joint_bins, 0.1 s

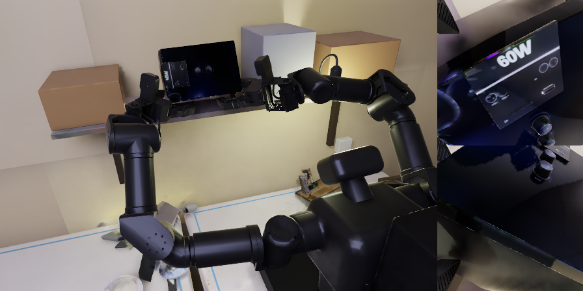R joints -134 -12 85 -90 -126 26 -42, 482 226 700, 77 62 -17, 64 -73 23, 108. L joints 69 98 127 -91 70 50 -47, 493 372 700, 77 -63 -12, -64 -73 -23, 108. Camera -503 522 1060, 84 -23 -48, -29 -96 -4

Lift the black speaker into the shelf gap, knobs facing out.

129 127 130 126 135 126 129 255 133 125 127 125 133 119 134 255
